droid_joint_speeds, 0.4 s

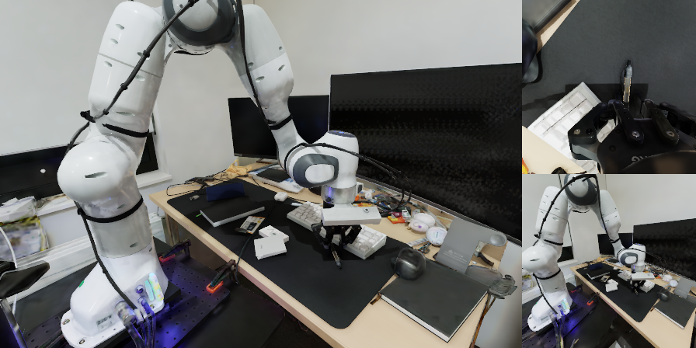R joints -38 24 -2 -132 4 157 -80, 402 -341 18, 0 0 -100, -57 82 0, 30. Camera -225 -551 489, 76 56 -33, 58 -81 -4

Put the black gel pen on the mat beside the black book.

[0.00, -0.01, 0.00, 0.00, 0.00, 0.00, 0.00, 1.00]
